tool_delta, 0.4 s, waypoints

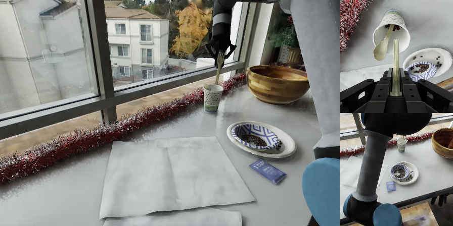R 209 170 803, -6 85 -52, 99 0 -11, 10. Camera 390, 1 45 89, 100 -3 0

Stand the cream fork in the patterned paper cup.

R538502564500500500490
